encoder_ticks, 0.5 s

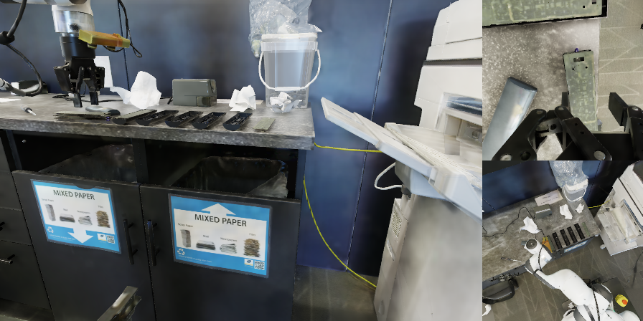R joints 25 44 -2 -75 3 120 -64, 680 304 50, 0 2 -100, -100 9 0, 54. Camera 26 -262 149, 92 19 -33, 20 -98 1
2333,2551,2025,1194,2087,3413,1325,54

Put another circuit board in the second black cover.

2323,2574,2035,1236,2068,3386,1241,54
